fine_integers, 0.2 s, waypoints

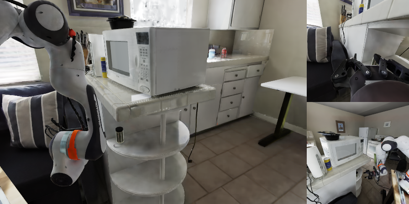R 484 89 -184, 79 61 -5, 61 -78 11, 69. Camera 58 -629 276, 73 58 -36, 62 -79 0
48383,8932,-18433,-18937,-7632,-18608,6858

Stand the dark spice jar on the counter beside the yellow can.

50531,7037,-22589,-20277,-5633,-18996,6811
